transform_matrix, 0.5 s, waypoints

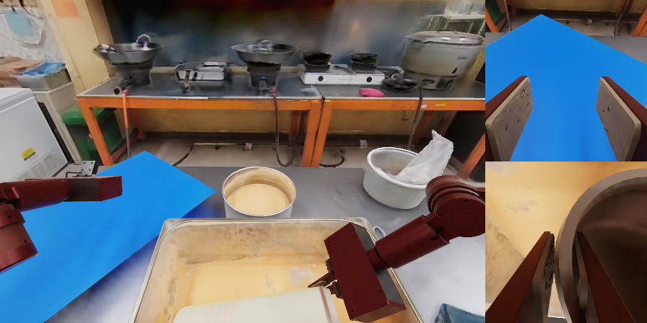R 454 -152 134, 6 53 -85, -100 -1 -8, 9. L 659 328 250, 82 0 -57, 0 -100 0, 40. Base. Camera 222 -1 615, 82 0 -57, -1 -100 -1
right matrix: 0.054 -0.997 0.062 0.454 -0.848 -0.013 0.530 -0.152 -0.528 -0.081 -0.846 0.134; gripper: 0.009
left matrix: 0.574 -0.003 0.819 0.659 0.000 -1.000 -0.004 0.328 0.819 0.003 -0.574 0.250; gripper: 0.040
base: 0.000 0.000 0.000

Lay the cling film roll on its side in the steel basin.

right matrix: 0.054 -0.997 0.055 0.450 -0.706 0.001 0.709 -0.148 -0.707 -0.077 -0.704 0.069; gripper: 0.000
left matrix: 0.573 0.002 0.819 0.659 0.001 -1.000 0.001 0.327 0.819 0.000 -0.573 0.250; gripper: 0.041
